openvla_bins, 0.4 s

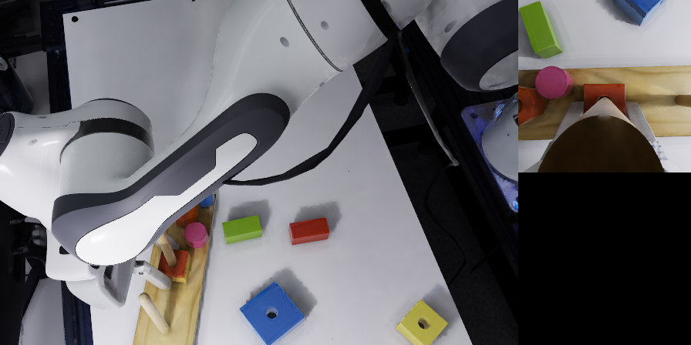R -139 139 806, 38 49 78, -12 87 -48, 40. Camera 815, 0 -49 -87

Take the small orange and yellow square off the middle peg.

128 97 74 128 128 128 0
